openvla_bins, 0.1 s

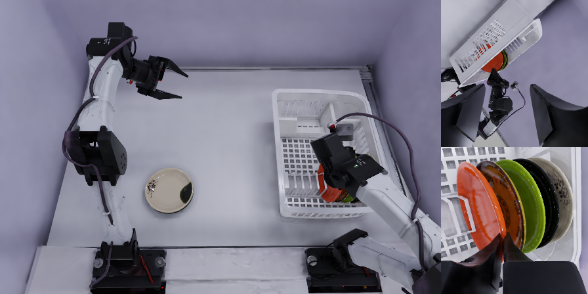R 352 77 896, 42 -13 90, 90 -4 -43, 5. L -118 -175 887, 68 14 72, 31 -94 -12, 55. Camera 968, 0 -50 -87

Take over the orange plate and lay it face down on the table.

128 128 128 128 128 128 0 128 128 128 128 128 128 153
